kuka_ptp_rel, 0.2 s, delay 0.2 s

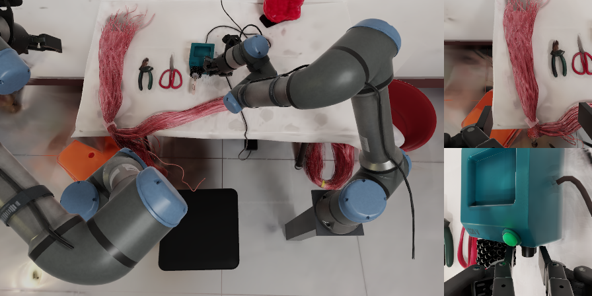R joints -46 -127 -105 0 104 56, 569 55 49, 25 59 -77, -5 -78 -62, 28. L joints -44 -53 -110 -85 70 40, 372 475 419, 48 1 -87, 2 -100 0, 87. Camera -165 -18 1038, 37 1 -93, 0 -100 -2

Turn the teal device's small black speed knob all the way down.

R: PTP_REL {A1 -0.44, A2 -1.46, A3 0.23, A4 3.14, A5 1.42, A6 1.12}
R: GRIP(26.2)
L: GRIP(87.6)
